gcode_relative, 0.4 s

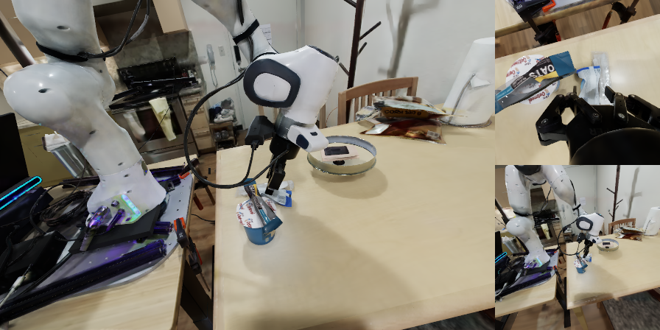R 391 -70 61, -38 12 -92, 31 95 -1, 68. Camera 313 -495 417, 5 84 -54, 97 -17 -17

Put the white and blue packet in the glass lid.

G91 G1 X-1.5 Y0.6 Z-14.6 A0.2 B0.2 C0.1 S68.2
